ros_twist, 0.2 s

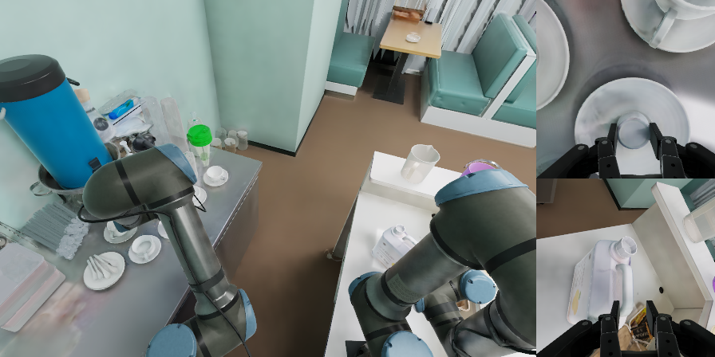R 367 -512 228, 72 -14 -68, 46 -64 62, 36. L 565 495 28, 0 1 -100, 0 -100 -1, 42. Camera -109 60 1114, 67 0 -75, 3 -100 2

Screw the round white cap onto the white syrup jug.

right_twist: {linear: {x: 0.000, y: 0.000, z: 0.000}, angular: {x: 0.00, y: 0.00, z: 0.00}}
right_gripper: {position: 0.036}
left_twist: {linear: {x: -0.006, y: -0.006, z: 0.156}, angular: {x: 0.00, y: 0.00, z: 0.00}}
left_gripper: {position: 0.002}
